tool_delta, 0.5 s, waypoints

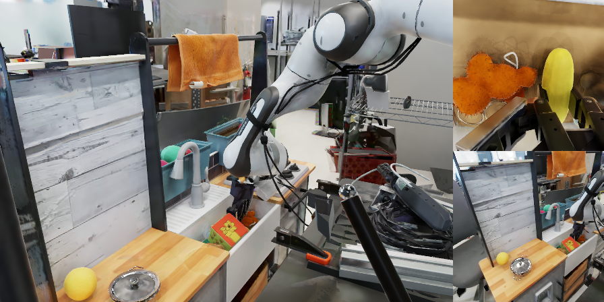R 28 598 999, -16 99 -3, -43 -10 -90, 27. Camera 638, 0 32 95, 100 0 0

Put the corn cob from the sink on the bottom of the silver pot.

R494475320504498506473
